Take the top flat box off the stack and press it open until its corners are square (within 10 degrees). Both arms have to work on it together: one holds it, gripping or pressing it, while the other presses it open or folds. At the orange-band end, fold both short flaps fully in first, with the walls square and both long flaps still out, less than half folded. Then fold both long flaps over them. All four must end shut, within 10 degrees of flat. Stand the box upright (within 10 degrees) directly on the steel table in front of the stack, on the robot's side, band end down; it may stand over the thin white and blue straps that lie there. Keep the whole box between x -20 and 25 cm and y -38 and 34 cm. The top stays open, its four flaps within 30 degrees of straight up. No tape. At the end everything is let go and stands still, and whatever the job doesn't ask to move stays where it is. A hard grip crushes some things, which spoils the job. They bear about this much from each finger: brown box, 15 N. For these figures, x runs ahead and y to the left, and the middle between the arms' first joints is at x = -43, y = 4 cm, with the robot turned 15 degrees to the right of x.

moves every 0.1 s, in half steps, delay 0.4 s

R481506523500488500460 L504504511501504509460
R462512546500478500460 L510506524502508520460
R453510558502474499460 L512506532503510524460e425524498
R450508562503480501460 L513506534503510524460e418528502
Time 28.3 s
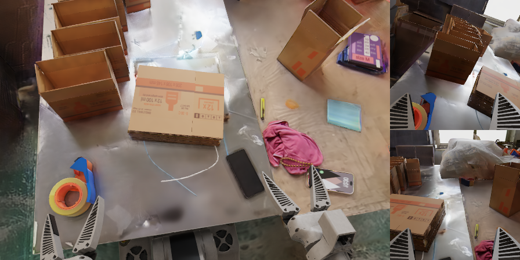C568 R568663289487538592599499514119e572621127 L441667266486539591590467528119e480620109

R451510563503486501460 L519508535502512527460
R455508554503488501481 L517506532503510524480
R454508552502490499500 L516506530504510523500
R452510556500492500500 L515508533504510526500
R460508554 L514508531502510522500
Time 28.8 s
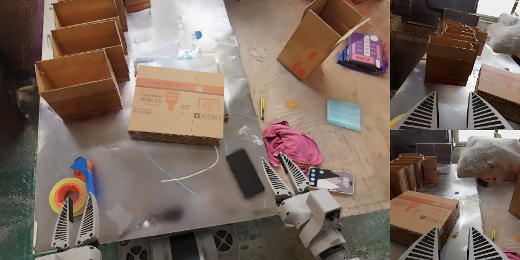C568 R560667299473538588596499529035e579638139 L443669272485535592596483522036e469625110

R463508555499498505500 L515506533503510524500
R457512558496500509500 L518508534504510526500
R462508550496502509500 L516508528503510521500
R462506550493506516500 L516508530503510524500
R455512554488510523500 L518510534503510528500
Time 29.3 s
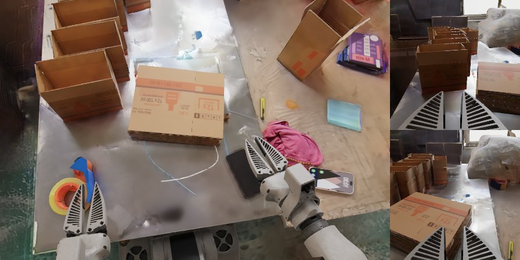C568 R549671311467539586594500535024e580651156 L446671279486531594599503513024e460632114

R462508546492508521500 L515506529503508521500
R462506546492508521500 L516508528503510521500
R458514550486512524500 L521510532503512528500
R461508544489510520500 L518510527503508524500
R457506546490510522500e448500549 L517508529503508524500
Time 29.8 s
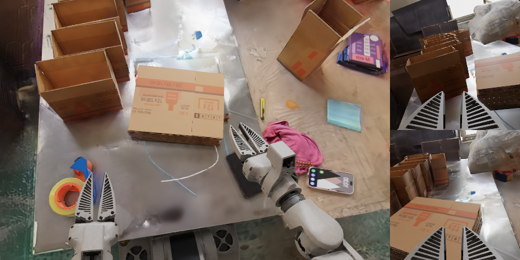C568 R539675323466540585594514531024e570659171 L450674286488527596597524506024e452638120

R454512552487514526500e443494552 L519512533503512528500
R463508540491510519500 L515510526503510521500
R461506539492510521500 L518510527504510523500
R454514548488514528500 L524514532504512530500
R469506537492512521500 L517510525501508521500
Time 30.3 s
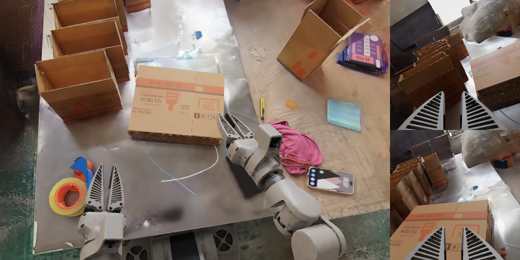C568 R531679334467543584592534519024e556660184 L454677293490523597589545498024e446643127

R472504540492514521500e477492532 L517510525502508522500
R467514547487518526500e474490539 L523518531502512531500
R464522556485520530500 L526522536502514536500
R457518558486522531500 L526520536504514535500
R457514553487522533500 L526520536504512535500
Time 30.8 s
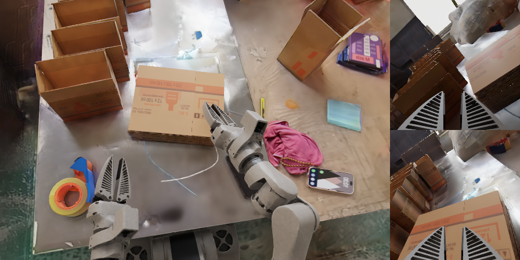C568 R522682343467544583585552506024e543656193 L459680299494519598578562492024e440647135

R462514550487522533500 L528520535503512537500
R469518546487522533500 L528522535503514537500
R470518543489522532500e500498528 L527524533502514536500
R470518539489522532500e500498523 L528524532502514536500
R476518535488524530500 L528524532502512536500
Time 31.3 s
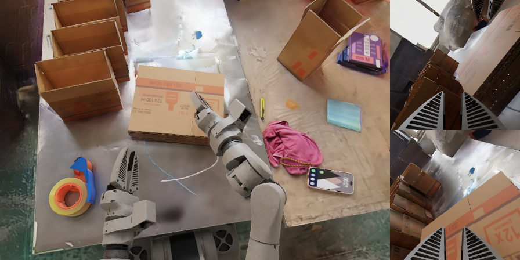C568 R512688355469547583568572485024e535652202 L466685306501516599555582486024e434650146

R481516530489522529500 L524522530503512533500
R479508524492518526500e497496515 L520518526503510528500
R485508518495514519500 L515516521502508522500
R495504512497508511500 L507510512501504513500
R495500508497506511500 L505508509502504511500
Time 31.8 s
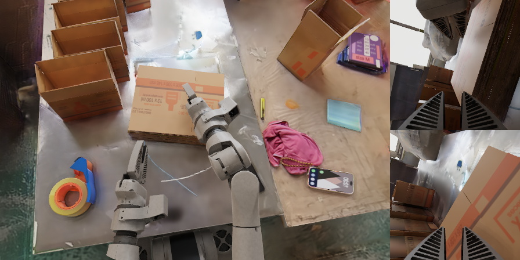C568 R506694365473548583540585465024e534651208 L474691314508515599525595484024e431653157

R498500508497508511500e519512505 L510510508500504512500
R499502505496508509500e524516505 L511508510500504512500
R506506506499506505500 L507506508501502509500
R503502505499506505500 L504506507501502509500
R496500505498504508500 L506508506501502509500
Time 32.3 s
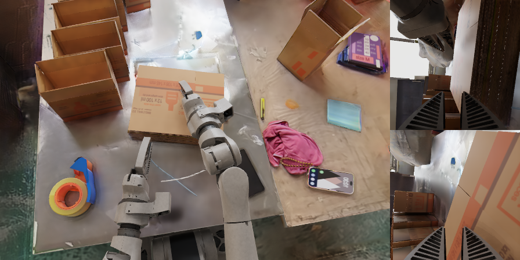C568 R502695368473547584524588458024e533650210 L477694317511515598509598484024e429654163

R496498505498504508500e522512506 L506508506501504509500
R501500506500506507500e532518507 L504508507500502507500
R508502505 L505504504
R506500503
R497496502
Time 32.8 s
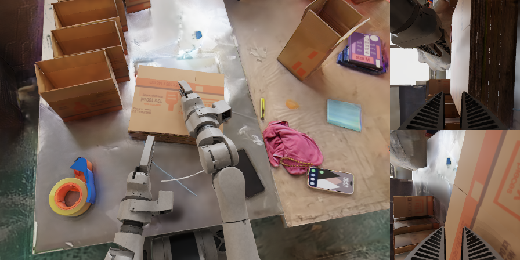C568 R501696368474547584516588455024e535651211 L480695319513515598501599485024e429655166

R497496502
R497496502
R498496501
hold
hold
R498508501 L499518505513500499500
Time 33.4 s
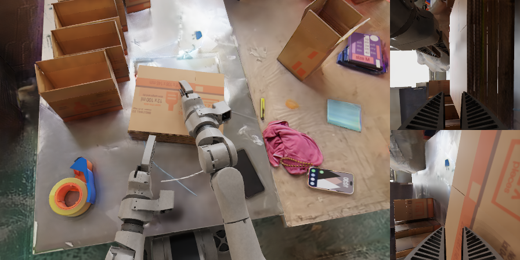C568 R502697369475547585513588455024e539653211 L480696319513515598499599485024e430655167

R496516500500498500500 L497532511524500497500
R498518497e526514505 L502540515525502495500
R500514496e534518503 L502532520520502495500
R511514498 L503520517514500496500
R510512494 L502508520506500499500
R501506490 L502502520
R500508488e527512498 L502498515
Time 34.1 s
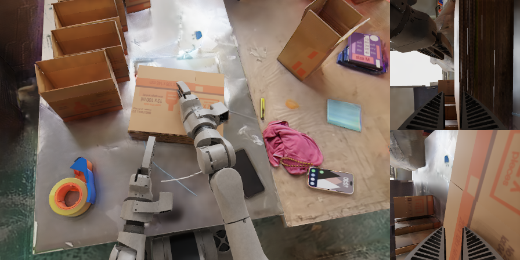C568 R500698368473547584513588455024e541654212 L480702321513501599500600499024e433657172

R502510487e531514498 L503498510
R514512492 L502498508
R508506490 L502500508
R501510486 L502502503
R503510485
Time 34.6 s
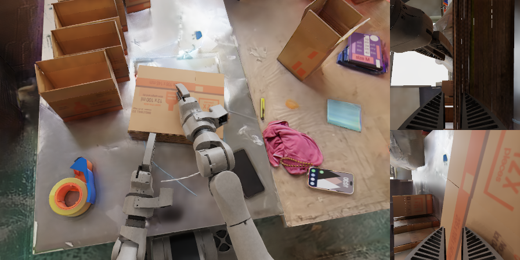C568 R500700367473547584513589455024e545656211 L480704325513496599500600504024e436659178

R501510486e520508495
R502510487e520508498
R510508497
R506506499
R503506498
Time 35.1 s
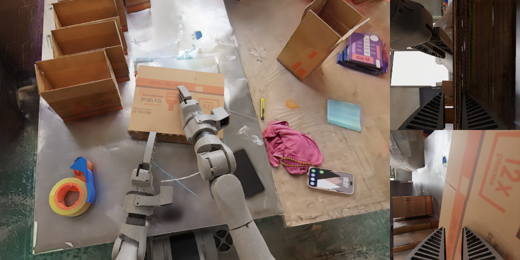C568 R500700365474546585513589456024e548658210 L480704326513496599500600504024e437659179

R503506498
R503506498
R503506498
R503504498
R503504498
R502504499
R502504499
R502504499
hold
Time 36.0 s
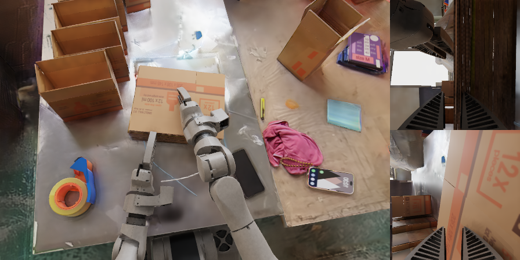C568 R501700364474547585514588455024e550659209 L480704326513496599501600504024e437659179

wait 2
R500504493
R500504488
R499504482
R497504476
R494504474
R493504472
R493504472e517506481
R492504470e518508483
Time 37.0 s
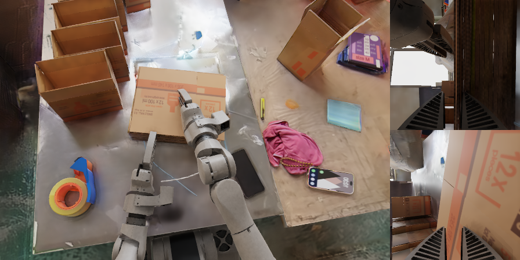C568 R502701362474547585513589455023e550659207 L480704326513496599501600504024e437659179

R495504473 L500502500
R495504475
R494504478
R493504481
R492504482
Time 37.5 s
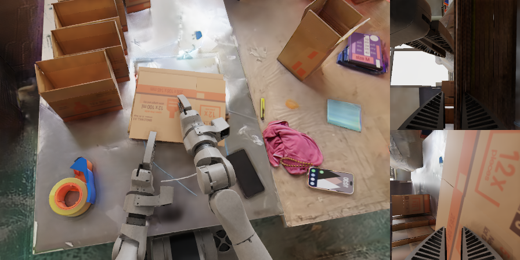C568 R501701357475546585513589456022e553660203 L480704326513496599501600504024e437659179

R493502483
R493502483
R493504483
R492504486
R492502491
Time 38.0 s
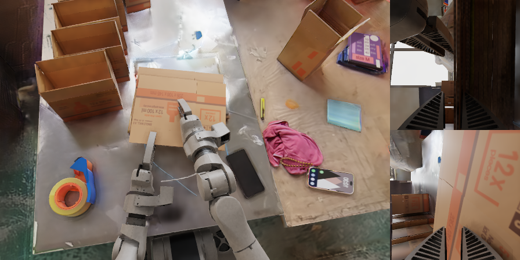C568 R501701353475546585513589455022e553661199 L480704326513496599501600504024e437659179

R491502493
R491502493
R492502495
R492502495
R492502495
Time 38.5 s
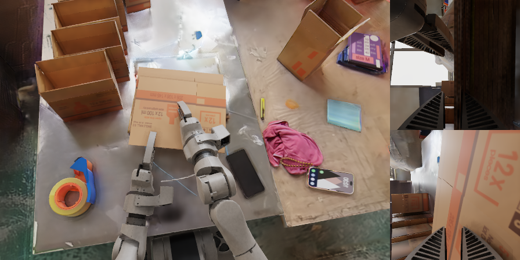C568 R501701351475547585513589455022e554661197 L480704326513496599501600504024e437659179

R492502495
R492502495
R492502495
R492502495
R492502495
R492502495
R492502495
R496484486 L500504496
R499464479503498501500 L499506491
R513464462508498502500 L497506476497500499500
R526478445508498502500 L495508464494500501500
R529490439505498501500 L491506461494498501500
R529492439508498502500 L486506453490498503500
R532492437508498502500 L488506444486500504500
R533498439505500501500 L488504444486500504500
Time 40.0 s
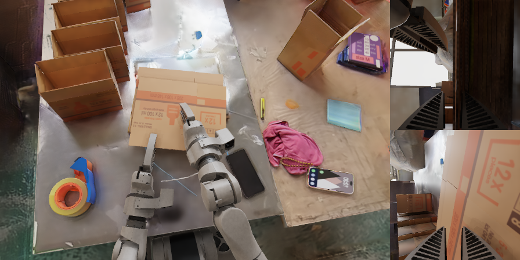C568 R504696346474545586512589457023e557661192 L481704324514497599501600503024e436659177

R534498440506500503500e526482429 L491486466485502502500
R538500438508500502500 L494466485484506500500
R532504440505498501500 L494458497486506499500
R521510446505498501500 L496454493481508500500
R515512451505498501500 L495444491478510499500
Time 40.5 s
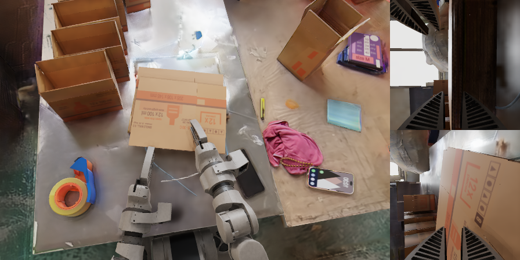C568 R513695332474540588511592462023e566660175 L479705313514507599500600493024e431655166

R507520468 L492436486477512500500
R503520489 L490440483477512500500
R500516500 L486444476477512500500
R502512503 L483448471477514500500
R500510504 L478456462477514500500
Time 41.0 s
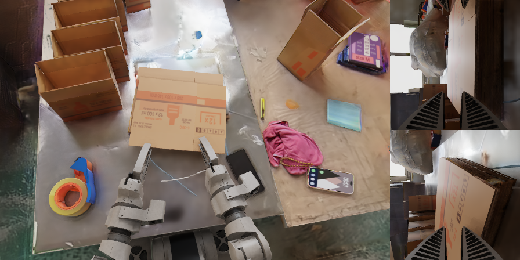C568 R519698319472535589510594466023e572655162 L477693312520523595501597476024e419647161

R499508505e488500503 L475466457477514500500
R496500498 L487486470487508501500
R494492485 L503502485494504501500
R478492471 L503504494
R465490467
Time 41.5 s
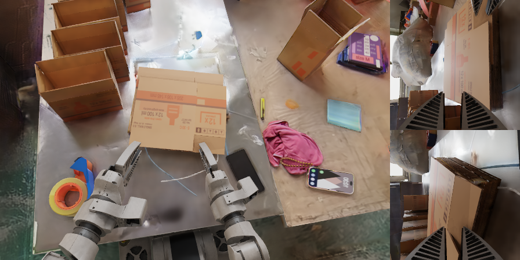C568 R520704317473536589510593466023e572655161 L470679307530541586499590457024e406633159

R470490476
R472490491502502508500
R468490500502502511500
R469492502500502512500
R475488508502500511500
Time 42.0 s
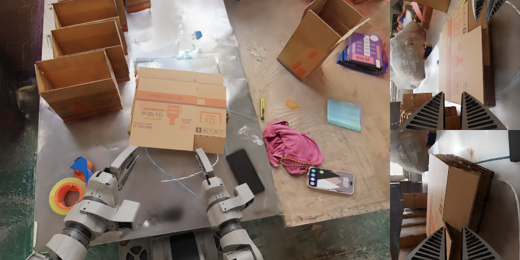C568 R516705312473536589511593466023e570653158 L470679304532545583498588453024e403629158

R477486509503500510500
R477486509502500508500
R478486506501500506500
R478486506501500506500
R480486505502500508500
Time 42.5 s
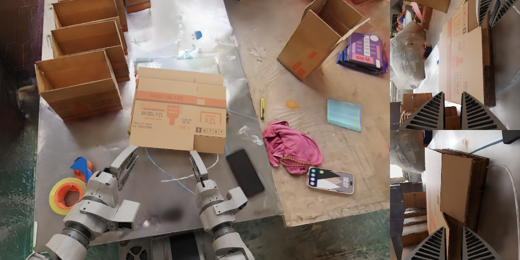C568 R512706311472535589504594465023e567652157 L470679304532545583498588453024e403628158

R481486507502500508500
R485486506
R487484505
R489484504
R489486504
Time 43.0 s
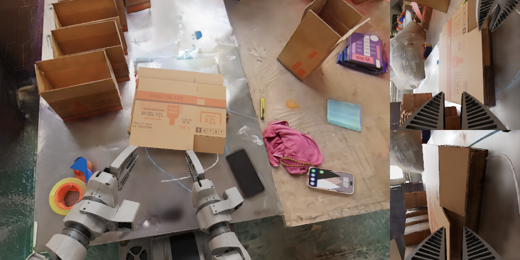C568 R509706311471534589499593464023e565652157 L470679304532545583498588453024e403628158

R490486506
R490486506
R492488502
R494492501
R498496501
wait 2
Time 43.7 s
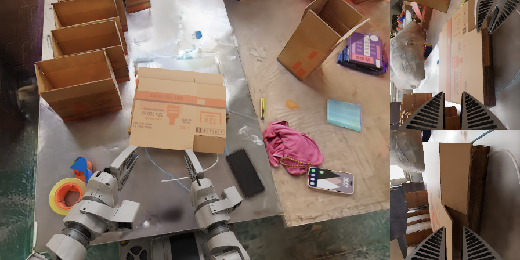C568 R508705311471533590498594465023e564652158 L470679304532545583498588453024e403628158

hold
R499500514501490502500
R497500527501480506500
R502500536502484503500
R494500534502494499500
R496496528
R498488524
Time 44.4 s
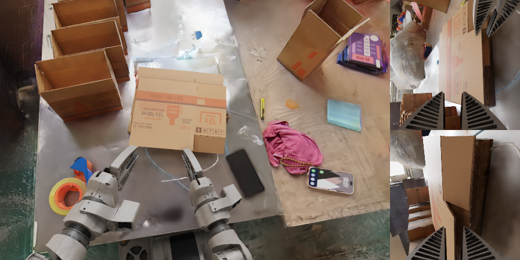C568 R506704313465532588497594465023e566653159 L470679304532545583498588453024e403628158

R501490513500500500482
R502496508500500500482
R504502502499500498495
R505502501
R505502501
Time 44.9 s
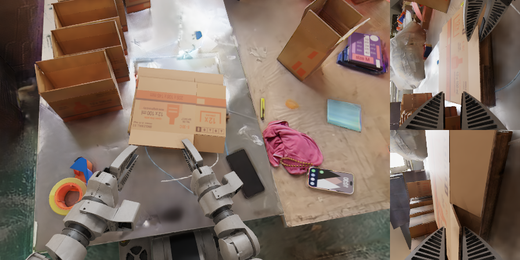C568 R505702319461531587498594466017e568657166 L470679304532545583498588453024e403628158

R505502501
R505496501496502500500
R505486501491502501500
R505472504487502501500 L509500504
R505464504482502501500 L518502510
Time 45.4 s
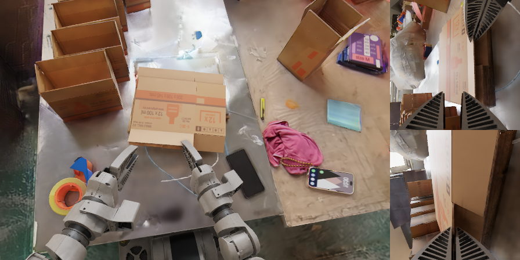C568 R505702320460531587498594465002e568657166 L470679304532545583498588453024e403629158

R504454507482502501500 L519498517
R503452510483502503500 L516494519
R502466508490500503500 L508494514
R502470508492500502500 L505494513
R502476503489500502500e476502514 L509498511
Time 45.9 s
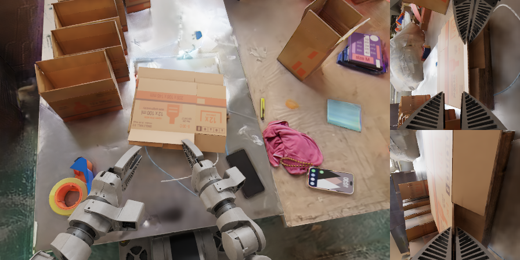C568 R505698319461541582498589455002e567657167 L473680304532546583498588452024e404630159

R501472506492502502500e474502515 L509498511
R500478504494502501500 L504498511
R499482503494500501500 L503498510
R498482504494500501500 L503500510
R498484504 L503500510
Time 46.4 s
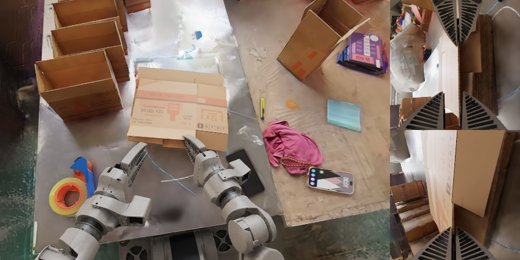C568 R505691320460549578497584445002e563658171 L476679306532546583498588453024e405633163

R500486504497502502500 L503500510
R501488502494500501500 L503500510
R499488503 L502500508
R500490504 L499500505
R501496502 L498500504
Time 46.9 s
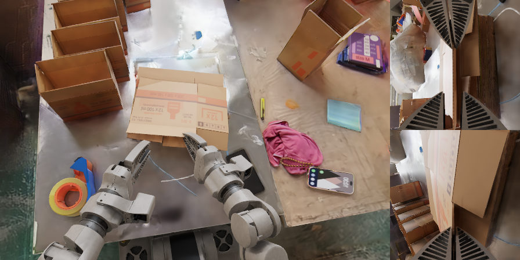C568 R505687321460553575497581441002e560658174 L478679308532545583498588453024e406635165

L497500502
L497500502
hold
hold
hold
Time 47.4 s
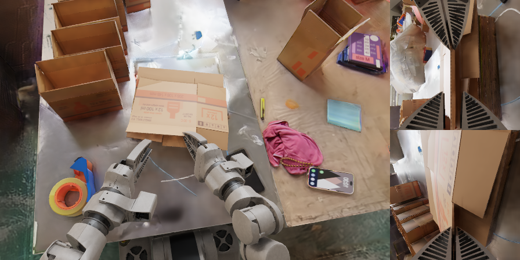C568 R505686321460554574497580440002e559659176 L479679309532545583498588453024e406636166

hold
L509510527
L520520553500498500500
L514508559
L512510560
L516524558
L514518547
R499502498509500499500 L513508541
